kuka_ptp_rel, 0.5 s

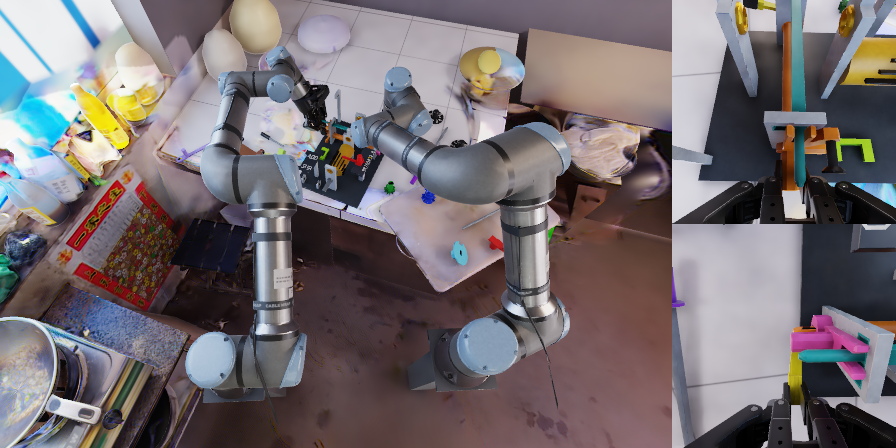R joints -69 -129 -82 -52 82 -132, 747 -202 59, 17 -8 -98, 47 88 1, 13. L joints -91 -154 -35 -94 64 119, 808 41 48, -21 -43 -88, -89 46 -1, 18. Camera -122 18 1068, 47 0 -89, -4 -100 -2

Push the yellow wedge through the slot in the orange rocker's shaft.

R: PTP_REL {A1 0.63, A2 -0.97, A3 1.64, A4 -1.29, A5 -0.23, A6 0.60}
R: GRIP(0.3)
L: GRIP(0.0)
